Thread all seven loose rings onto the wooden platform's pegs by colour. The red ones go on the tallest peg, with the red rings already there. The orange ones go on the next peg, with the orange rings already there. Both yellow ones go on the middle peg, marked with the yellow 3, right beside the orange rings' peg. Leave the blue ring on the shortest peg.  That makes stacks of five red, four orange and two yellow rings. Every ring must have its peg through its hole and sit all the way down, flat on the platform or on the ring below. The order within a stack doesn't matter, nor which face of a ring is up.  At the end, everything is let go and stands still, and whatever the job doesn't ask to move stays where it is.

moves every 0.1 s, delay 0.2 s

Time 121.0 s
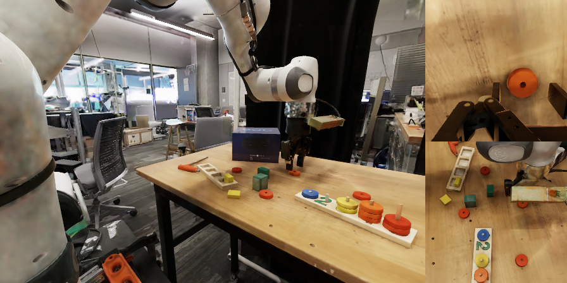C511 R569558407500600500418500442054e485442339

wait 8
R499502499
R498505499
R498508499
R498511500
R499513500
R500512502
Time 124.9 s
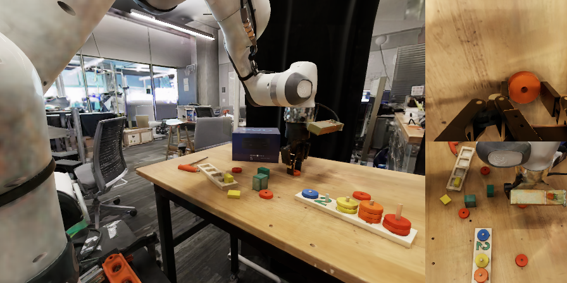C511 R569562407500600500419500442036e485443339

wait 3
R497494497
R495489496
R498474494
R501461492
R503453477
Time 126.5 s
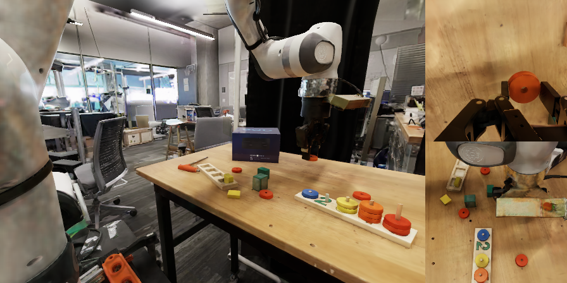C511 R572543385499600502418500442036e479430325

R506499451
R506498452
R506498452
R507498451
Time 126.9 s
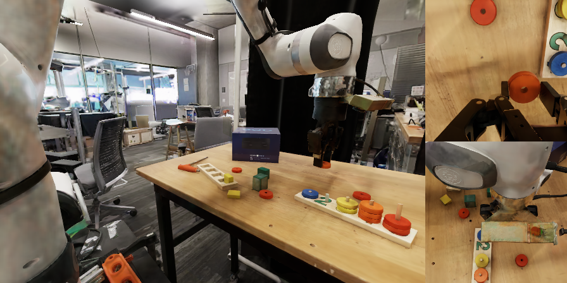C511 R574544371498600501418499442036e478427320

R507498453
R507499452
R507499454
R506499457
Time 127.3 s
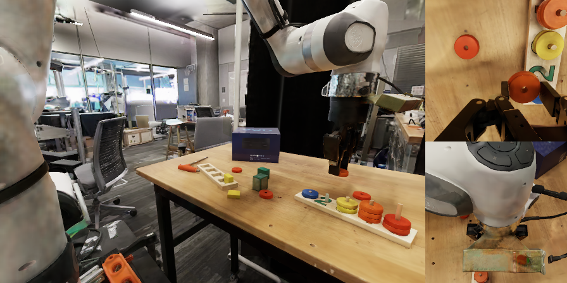C511 R576544357498600501419499442036e477425316

R505499468
R505500473
R504501478
R505502480
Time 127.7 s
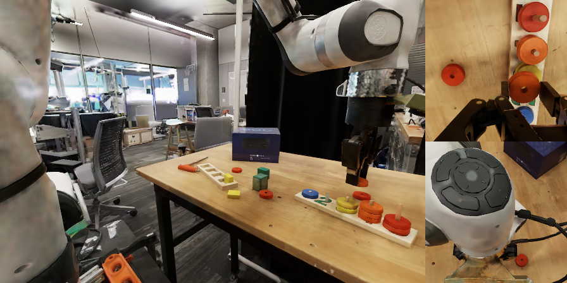C511 R577544345499600501419499442036e476424312

R505502482
R505501484
R505500486
R504499490
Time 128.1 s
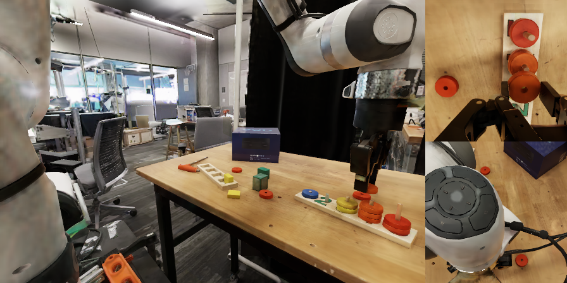C511 R577545341499600501419499442036e476424311

R504501491
R504503492
R504505491
R504504493
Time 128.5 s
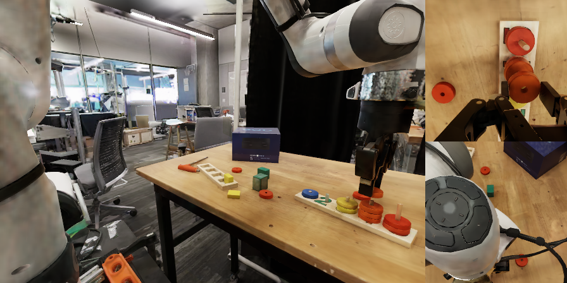C511 R577546339499600501419499442036e477424311

R505502494
R505501496
R505500497
R505500497
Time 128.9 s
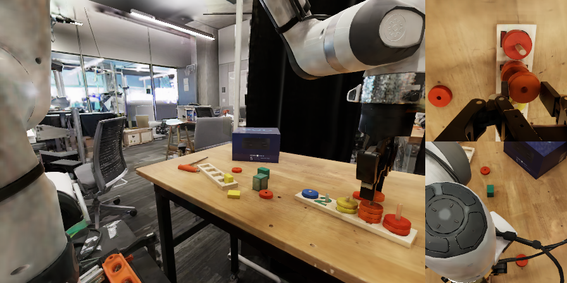C511 R577547337499600501419499442036e477424310

R505500497
R505500498
R504500499
R503500501
R503500502
R502501503
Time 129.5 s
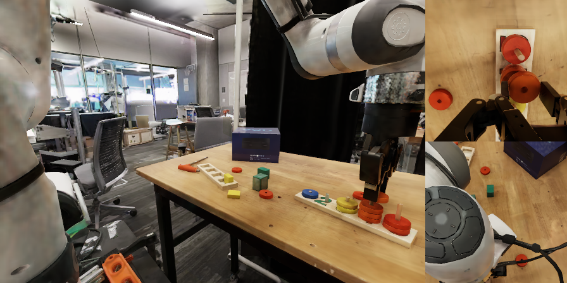C511 R578547336499600500419500442036e477424310

R503501502
R503501501
R503501500
R502501500
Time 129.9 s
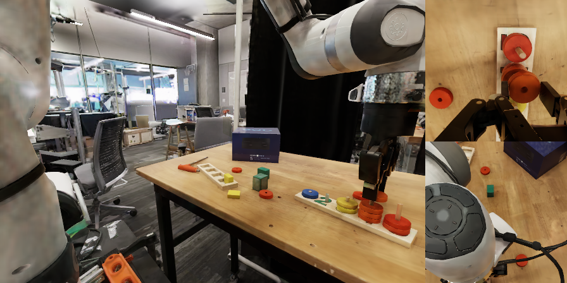C511 R578547337500600500419500442036e477424311

hold
hold
hold
hold
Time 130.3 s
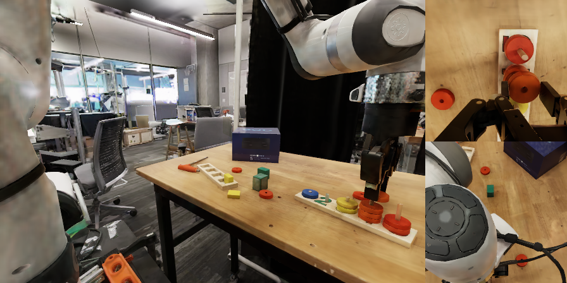C511 R579547337500600500419500442036e477424311

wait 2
R498501501
R497503503
R497504504
R497506504
R497505503
R498503502
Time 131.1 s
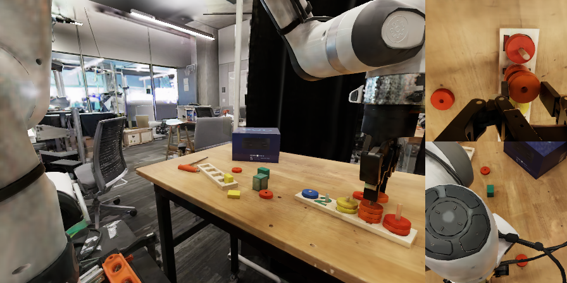C511 R578548337499600500419499441036e478424311

R499502502
hold
hold
hold
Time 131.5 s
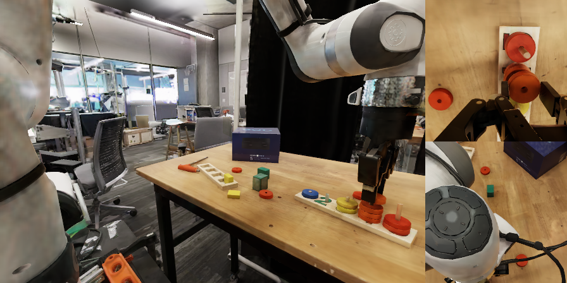C511 R578548338499600500419499441036e478425312

hold
R499502502
R498503502
R498504501
R498504501
R498505500
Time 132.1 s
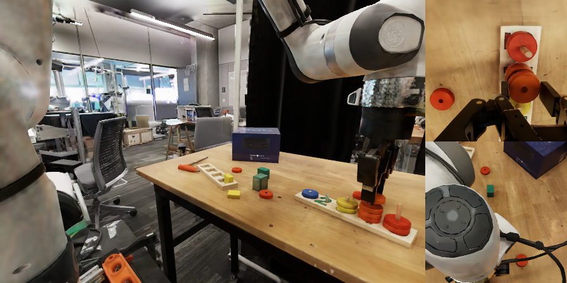C511 R578549338500600500419500442036e478425312

R498506500
R498506500
R498506500
R498506500
R498506500
R498506500
R498506500
R498506500
R498506500
R497506500
R497506500
R497506500
R497506500
R497506500
R498502499
R498498498
R498498498
R498498498
R498498498
R498498498
R498498498
R498498498
R498498498
R498498498
R498498498
R498498499
R498498499
R498498499
R498498500
R499497500
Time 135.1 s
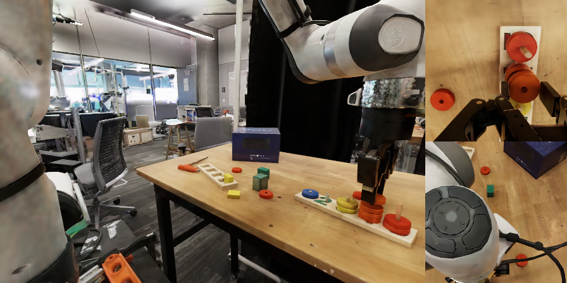C511 R578549338499600500418500442036e478425312

R500496501
R500497501
R500498500
hold
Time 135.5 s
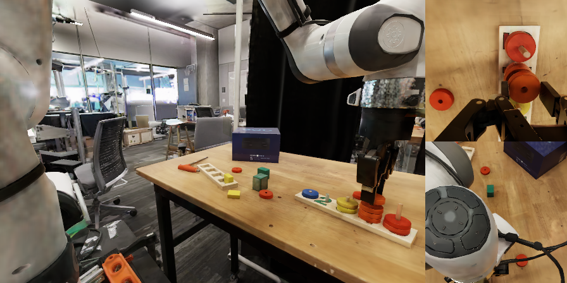C511 R578548338500600500418500442036e478425312

hold
hold
R500501500
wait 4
R500502501
R500503501
R501504501
R501505501
R502505501
R502506501
R503505501
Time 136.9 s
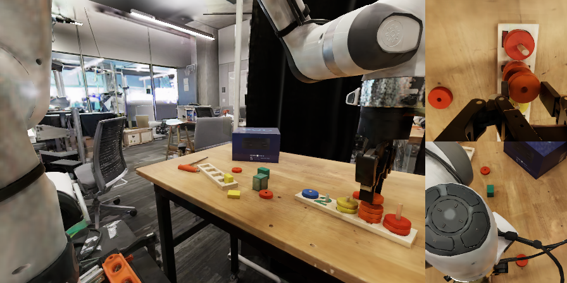C511 R578549338499600500419500442036e478424311

R503505501
R503505501
R503505501
R504505501
R504505501
R504505501
R504505501
R503505501
R503505501
R503505501
R502505500
R502505500
R502505500
R502505500
R502505500
R502505500
R502505500
R502505500
R502501500
R502497499
R502497499
R502497499
R502497499
R502497499
R502497499
R502497499
R501497500
R500496500
R499496500
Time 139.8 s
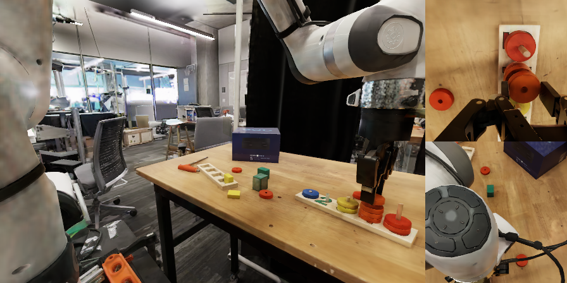C511 R578549338500600500419500442036e478425312

R499496500
R498497499
R498498499
R498498499
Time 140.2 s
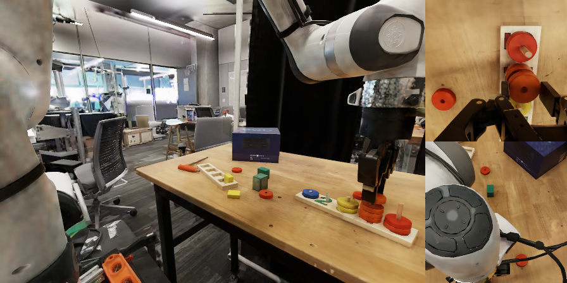C511 R579549338500600500419500442036e478425312

R498498499
R498498499
R498498499
R499499499
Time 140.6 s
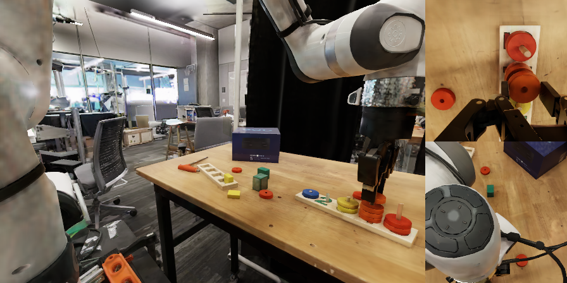C511 R578549338499600500419499442036e478425312

R499500500
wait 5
R498502501
R498503501
R499504501
R499505501
R499506501
R499506501
R499506501
R499506501
R499505501
R500505501
R501504502
R501504502
R501504502
R501504502
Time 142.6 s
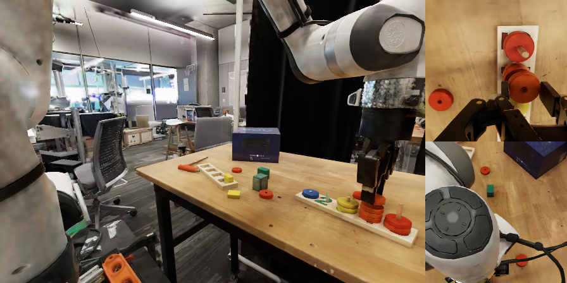C511 R578549338499600500419499442036e478425312

R501502502
R501500502
R501498502
R501497501
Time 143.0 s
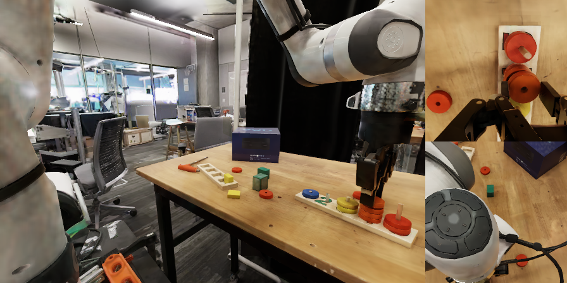C511 R578551338499600500419499442036e479425312

R501498501
R501498501
R501498500
R501498500
R501498500
R501498500
R501499500
R501501500
R501502499
R500503499
R500503499500500500518
R500503499500500500518
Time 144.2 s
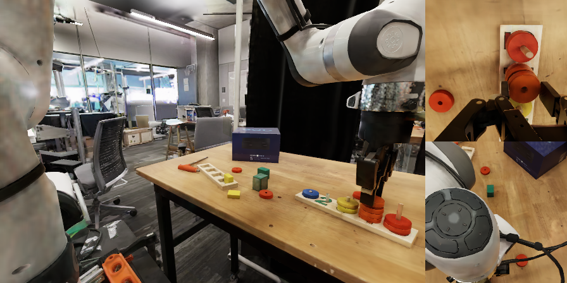C511 R578550338500600500419500442036e479425312

R500503499500500500518
R500503499500500500512
R500503499
R500503499
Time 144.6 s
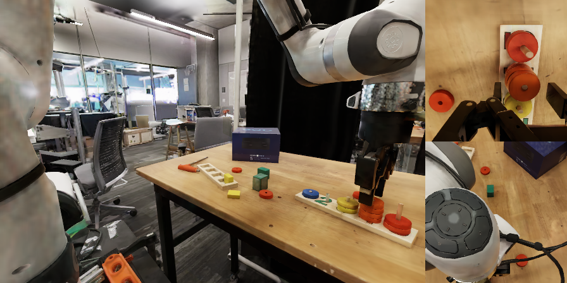C511 R578550338500600500418500442054e479425312

R500503499
R500503499
R500503499
R500502499
hold
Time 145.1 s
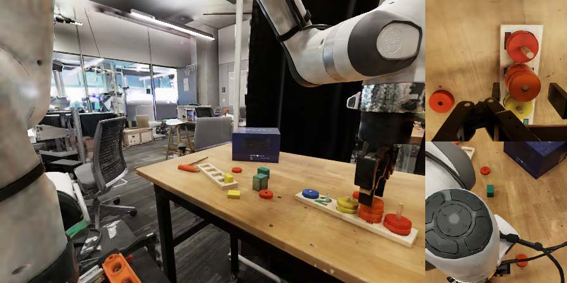C511 R578551338500600500418500442054e479425312

hold
R498493500
R496486500
R506478513
R515469525
R521471536
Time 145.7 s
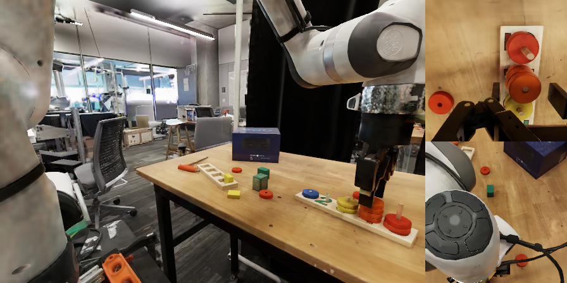C511 R579550339500600500418500442054e479425312

R523478542
R523488541
R524502540498500502500
R526512540498500502500
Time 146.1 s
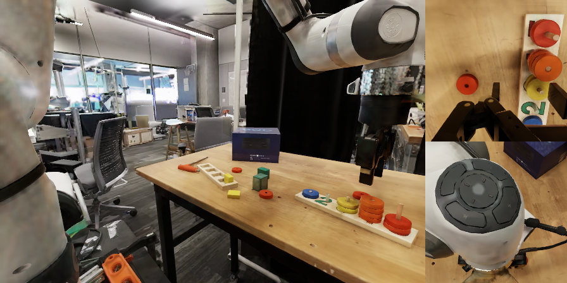C511 R585542349502600502419503441054e480427315

R525515537498501502500
R521521530498501503500
R517523523498501503500
R513522517498501503500
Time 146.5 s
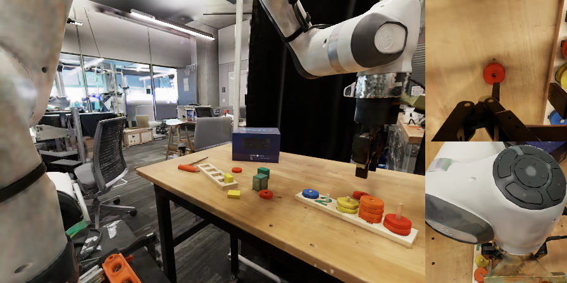C511 R591546359502600502420503440054e486432319

R510519514498501502500
R508515512
R506508510
R505506508
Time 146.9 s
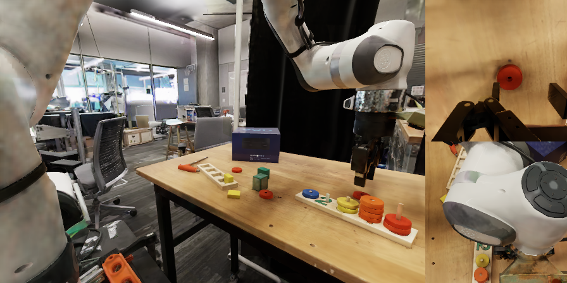C511 R593553363501600501420501440054e491437323

R505505507
R504506507
R504507507
R504508507
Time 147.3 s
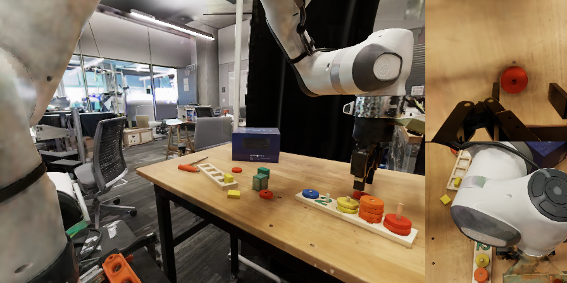C511 R594556363500600500420500440054e493439324

R504508506
R504505506
R504502506
R504499506
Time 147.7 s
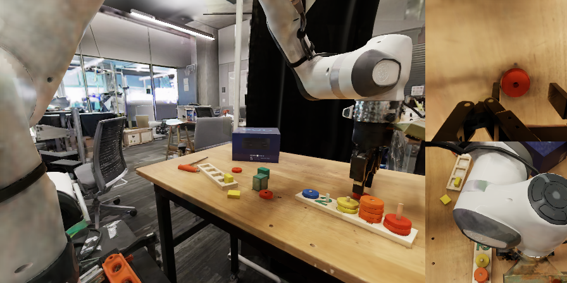C511 R594558363500600500420500440054e493440324

R504498506
R503499505
R501500503
hold
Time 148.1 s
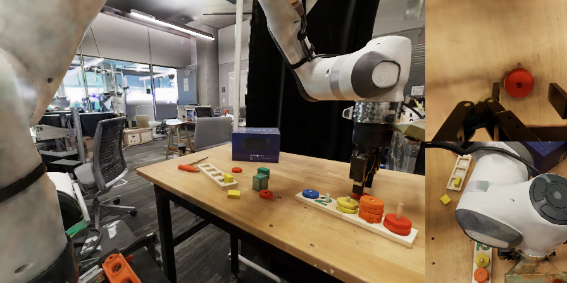C511 R595558365501600501420501441054e494441325

hold
R499500498
R499499498
R499499498
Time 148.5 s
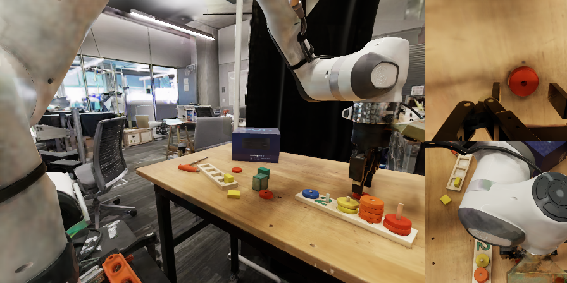C511 R595559366501600500419501441054e494441325

R499499498
R499499498
R500499498
R500499498
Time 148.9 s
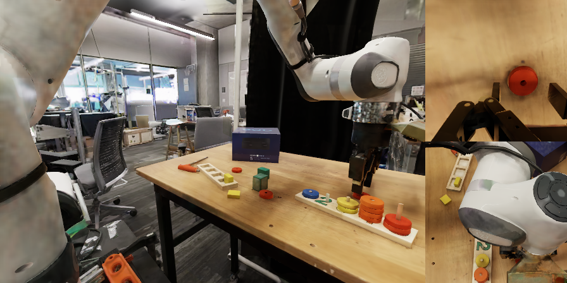C511 R595558366500600500419500441054e494442325

R500502498
R500505498
R500508497
R500510497
R500512498
R501510498
R502507499
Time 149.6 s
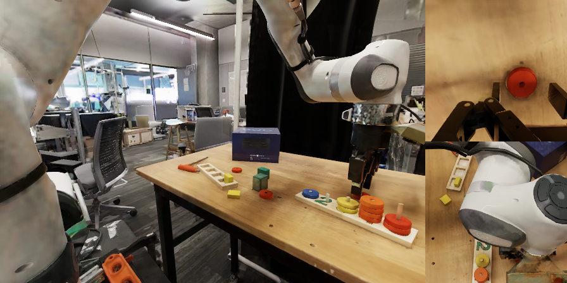C511 R594561365499600499419499441054e495442325

R503504500
R504502500
R503502500
R502502499
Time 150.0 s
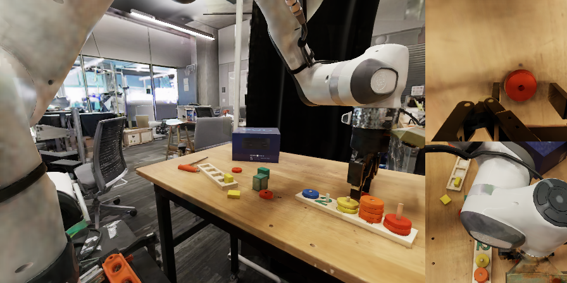C511 R594562365499600499419499441054e495443326

hold
hold
hold
R498500500
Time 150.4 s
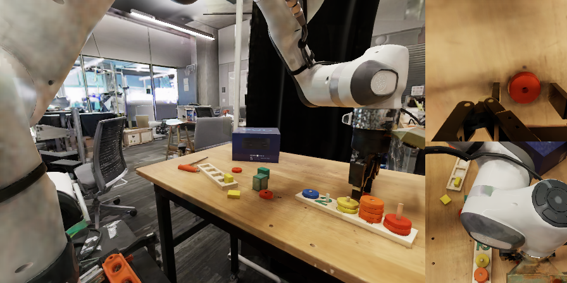C511 R595562365500600500419500441054e495443326

R498500500
R498499500
R498499500
R498499500
R498498500
R499498501500500500460
R499498501500500500460
R499498501500500500460
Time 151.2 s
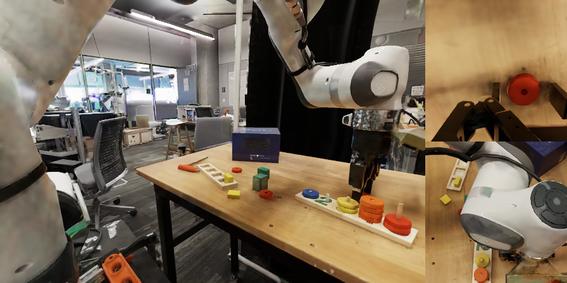C511 R595563365500600500419500441051e496443326

R499498501500500500460
R499498501500500500464
R499498500500500500464
R499498500500500500464
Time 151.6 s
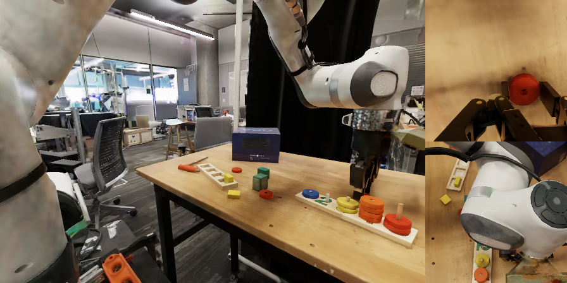C511 R595563365500600500419500441036e495443326

hold
hold
hold
hold
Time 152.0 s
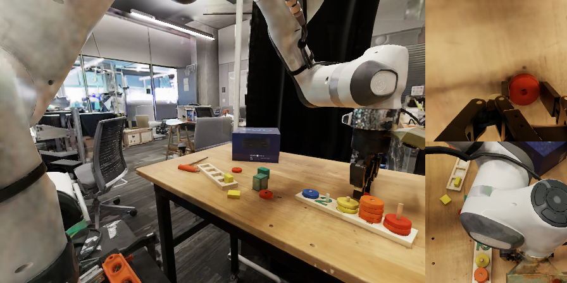C511 R595562365500600500419500441036e495443326

R497495498
R495489498
R497473496
R499460495
R495449483
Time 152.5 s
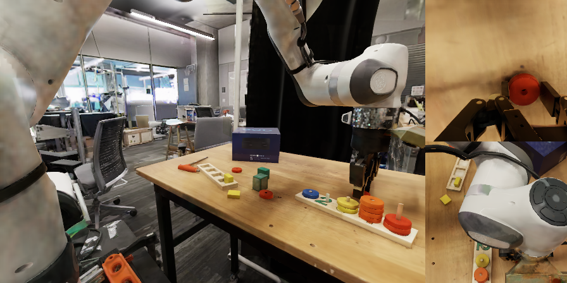C511 R595560365501600500420501441036e494441325

R491443471
R488455458
R484469451
R483483451
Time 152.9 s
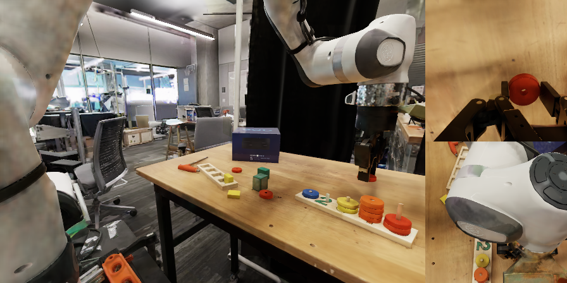C511 R594545360502600500419502441036e489435321

R481494451
R482499454
R485501458
R490500468
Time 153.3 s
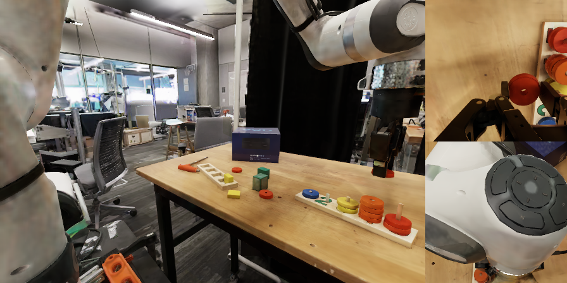C511 R589541344500600499419499442036e483429314

R493501473
R495502478
R496503480
R498503482
